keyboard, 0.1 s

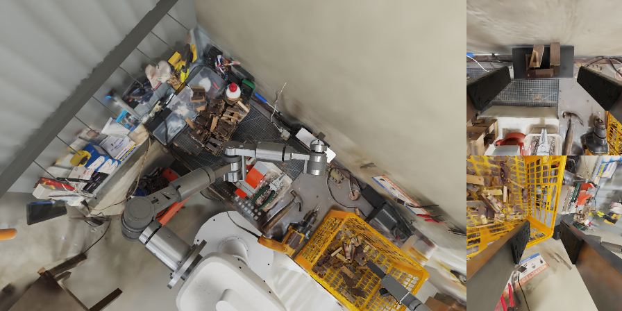R 517 1192 -232, -38 77 52, -65 -62 44, 40. L 348 1326 261, 19 95 24, 76 1 -65, 94. Camera 1533, 0 99 15, 100 0 0

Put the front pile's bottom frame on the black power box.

L> r5 s1
